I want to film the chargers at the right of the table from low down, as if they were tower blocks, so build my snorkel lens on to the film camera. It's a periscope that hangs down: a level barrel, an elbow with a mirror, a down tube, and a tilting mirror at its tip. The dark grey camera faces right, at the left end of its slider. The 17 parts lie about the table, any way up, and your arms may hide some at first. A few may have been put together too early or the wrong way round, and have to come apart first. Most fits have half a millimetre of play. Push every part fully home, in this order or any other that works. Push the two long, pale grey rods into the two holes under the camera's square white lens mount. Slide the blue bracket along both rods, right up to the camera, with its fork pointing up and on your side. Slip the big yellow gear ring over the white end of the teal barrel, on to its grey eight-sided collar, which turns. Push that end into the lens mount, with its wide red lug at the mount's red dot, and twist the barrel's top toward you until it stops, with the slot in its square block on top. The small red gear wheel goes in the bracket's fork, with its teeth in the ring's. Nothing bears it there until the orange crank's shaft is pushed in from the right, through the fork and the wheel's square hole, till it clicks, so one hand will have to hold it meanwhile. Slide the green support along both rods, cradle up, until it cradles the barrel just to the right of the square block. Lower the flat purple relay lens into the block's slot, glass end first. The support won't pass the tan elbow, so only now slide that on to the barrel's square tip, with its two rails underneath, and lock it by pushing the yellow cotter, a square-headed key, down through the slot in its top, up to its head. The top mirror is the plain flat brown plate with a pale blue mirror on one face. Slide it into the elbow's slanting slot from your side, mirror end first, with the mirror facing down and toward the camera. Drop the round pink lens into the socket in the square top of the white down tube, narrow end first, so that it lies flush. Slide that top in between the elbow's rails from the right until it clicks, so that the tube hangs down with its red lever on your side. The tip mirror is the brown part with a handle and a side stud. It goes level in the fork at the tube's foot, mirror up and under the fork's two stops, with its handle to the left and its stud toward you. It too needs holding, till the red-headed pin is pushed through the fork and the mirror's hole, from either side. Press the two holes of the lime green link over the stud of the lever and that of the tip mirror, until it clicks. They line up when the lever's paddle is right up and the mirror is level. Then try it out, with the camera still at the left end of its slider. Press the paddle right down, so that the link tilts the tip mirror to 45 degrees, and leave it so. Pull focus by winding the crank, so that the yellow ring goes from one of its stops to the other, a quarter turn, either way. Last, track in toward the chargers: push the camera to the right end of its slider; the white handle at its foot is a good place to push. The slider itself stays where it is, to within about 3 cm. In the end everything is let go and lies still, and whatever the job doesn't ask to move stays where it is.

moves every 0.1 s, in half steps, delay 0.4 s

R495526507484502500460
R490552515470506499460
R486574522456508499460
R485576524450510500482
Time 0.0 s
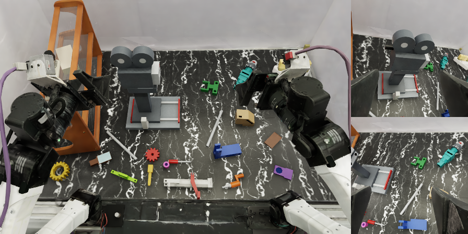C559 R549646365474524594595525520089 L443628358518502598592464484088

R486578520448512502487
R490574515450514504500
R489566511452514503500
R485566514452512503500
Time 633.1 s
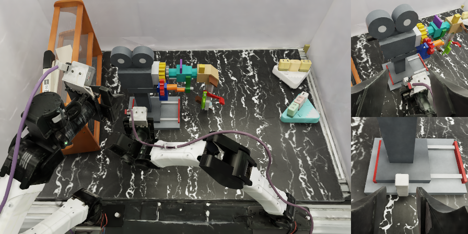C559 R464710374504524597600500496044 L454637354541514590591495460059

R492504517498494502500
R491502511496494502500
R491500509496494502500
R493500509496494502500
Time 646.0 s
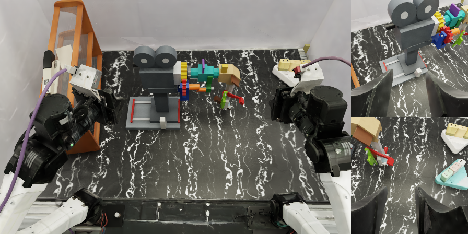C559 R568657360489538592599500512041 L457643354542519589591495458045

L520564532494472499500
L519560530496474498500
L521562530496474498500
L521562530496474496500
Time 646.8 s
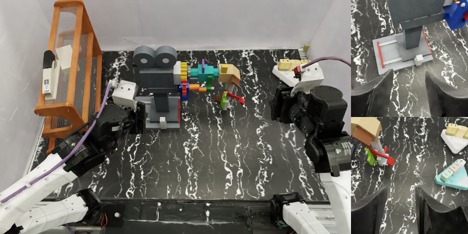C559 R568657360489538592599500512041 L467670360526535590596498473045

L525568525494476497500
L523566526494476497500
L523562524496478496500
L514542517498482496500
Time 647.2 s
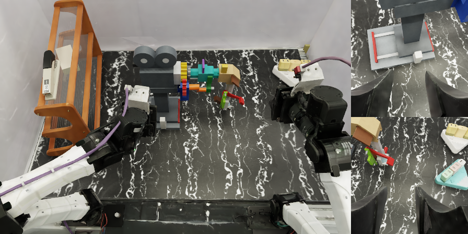C559 R568657360489538592599500512041 L472682362518541589598499480045

L510534515500484498500
L508524515502484498500
L508526515502486498500
L508524513500488500500
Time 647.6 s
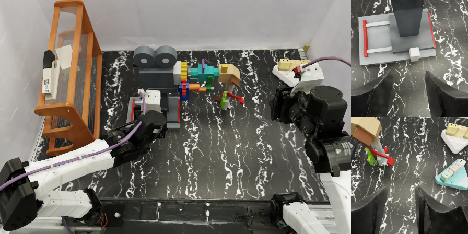C559 R568657360489538592599500512041 L476694365510547587599500488045

L505516511502488498500
L505510511502488498500
L505508511504490500500
L505506511504490500500
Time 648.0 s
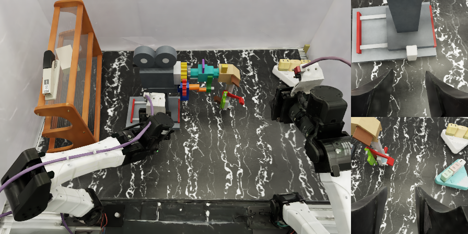C559 R568657360489538592599500512041 L478700366507550587600500492045

L506502513504490500500
L503498512504490498500
L503492512504492498500
L503486512506492497500
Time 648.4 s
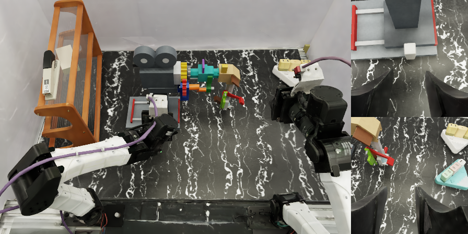C559 R568657360489538592599500512041 L480705367504551586600501495045

L501482512506494497500
L501482512506494499500
L501480512506494499500
L501482512506494499500
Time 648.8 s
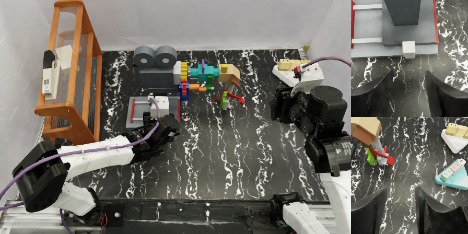C559 R568657359489538592599500512041 L480707367503553585600501496045

L501482510506496497500
L501488508
L500494504
L500494504
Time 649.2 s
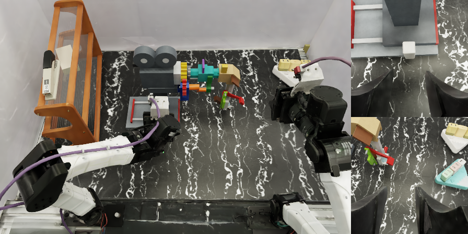C559 R568657359489538592599500512041 L480707367502552585600501497045

L500496502
hold
hold
hold
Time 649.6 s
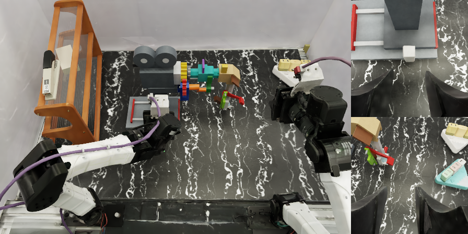C559 R568657359489538592599500512041 L480705368501551586600500498045

L499508512
L498516522
L499526530
L498534532
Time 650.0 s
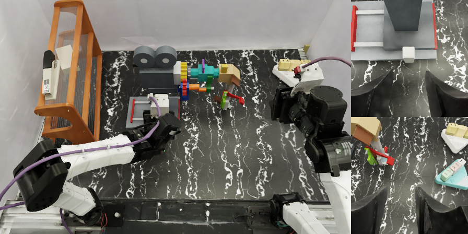C559 R568657359489538592599500512041 L480705368501550586600500498045

L500530522
L504528518496506502500
L504528514496506502500
L502530514496506502500
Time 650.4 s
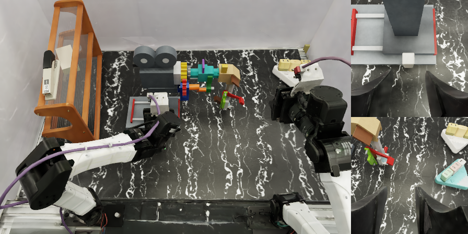C559 R568657359489538592599500512041 L480705371501549587600498500045

L499530512496506504500
L499528512496506504500
L499530510494506505500
L499532510494506505500
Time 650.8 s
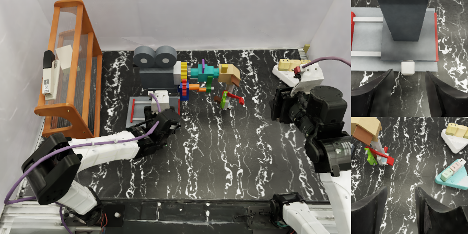C559 R568657359489538592599500512041 L481708375500548588600498501045

L499528506494506505500
L498522502494508503500
L498518498494508503500
L498518496494506503500
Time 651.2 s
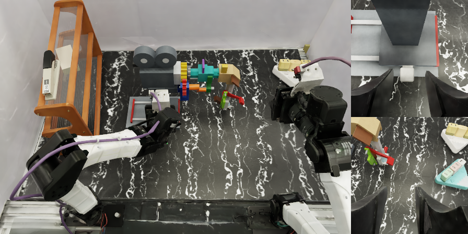C559 R568657359489538592599500512041 L481710378499548588600498502045

L497518494494506505500
L497520494494506505500
L495518494494506505500
L495518494494504505500
